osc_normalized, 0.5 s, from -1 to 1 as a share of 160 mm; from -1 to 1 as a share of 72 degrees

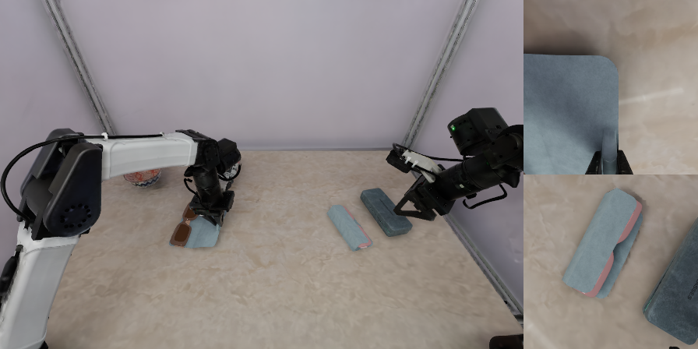R 296 -316 173, 35 37 -86, 71 -70 -1, 60. L 352 123 40, -4 -8 -100, -16 -98 9, 8. Camera -87 3 579, 76 0 -64, 0 -100 0

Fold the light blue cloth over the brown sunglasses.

[0.000, 0.000, 0.000, 0.000, 0.000, 0.000, -0.25, 0.057, 0.337, 0.111, -0.161, 0.034, 0.005, 0.96]
